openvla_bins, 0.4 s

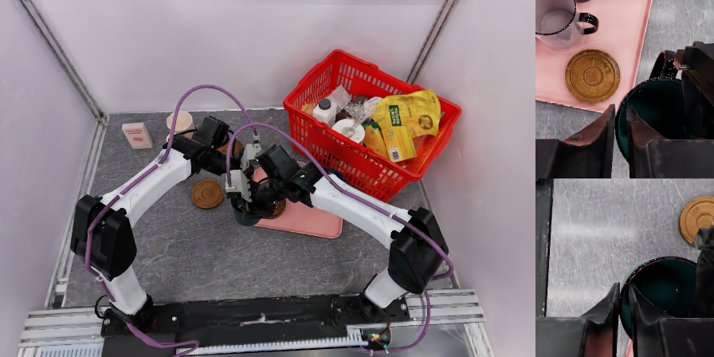R -61 94 853, -77 41 49, -12 -84 53, 9. L -44 24 895, 78 34 53, 7 79 -61, 10. Camera 967, 1 -51 -86

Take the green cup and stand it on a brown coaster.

128 128 128 128 128 128 0 129 129 128 127 128 128 0
